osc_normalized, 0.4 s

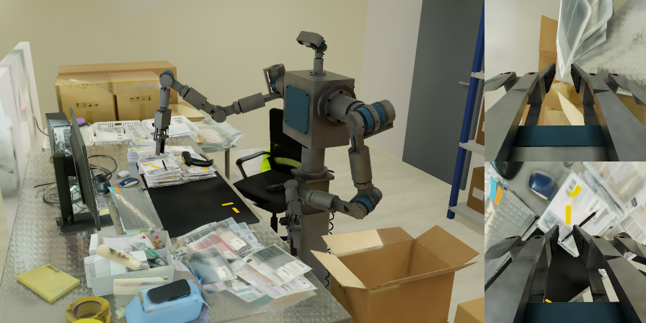R 598 -447 169, 12 -12 -99, -70 -72 0, 26. L 295 429 52, 38 89 -27, 7 -32 -95, 30. Camera 953 1672 886, -33 -88 -34, -94 35 0

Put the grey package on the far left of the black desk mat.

[0.000, 0.000, 0.000, 0.000, 0.000, 0.000, 0.42, -0.004, -0.002, -0.036, 0.013, -0.007, -0.016, 0.36]
